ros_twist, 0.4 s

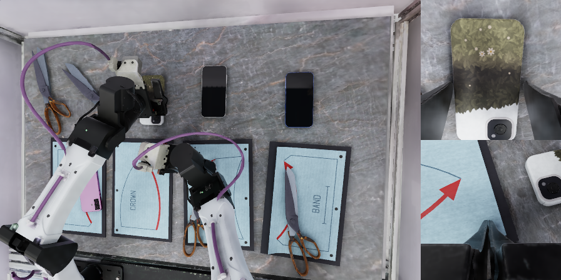R 404 64 25, 24 88 -40, 96 -27 -1, 0. L 556 105 18, 57 -1 -82, -1 -100 0, 82. Camera 456 -199 681, -3 19 -98, 1 -98 -19

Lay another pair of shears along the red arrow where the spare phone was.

right_twist: {linear: {x: 0.000, y: -0.001, z: 0.000}, angular: {x: 0.00, y: 0.00, z: 0.00}}
right_gripper: {position: 0.000}
left_twist: {linear: {x: 0.006, y: -0.003, z: 0.113}, angular: {x: -0.08, y: -0.18, z: 0.00}}
left_gripper: {position: 0.083}
